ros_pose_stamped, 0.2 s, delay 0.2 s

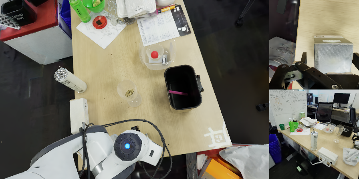R 364 -188 61, -1 2 -100, 94 34 0, 88. Camera 386 -284 825, 29 17 -94, 3 -99 -17
pose: {position: {x: 0.3643, y: -0.1881, z: 0.0615}, orientation: {x: -0.574, y: -0.819, z: -0.003, w: 0.009}}
gripper: {position: 0.0878}

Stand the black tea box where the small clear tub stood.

pose: {position: {x: 0.3670, y: -0.1914, z: 0.0561}, orientation: {x: -0.569, y: -0.822, z: -0.004, w: 0.004}}
gripper: {position: 0.0440}
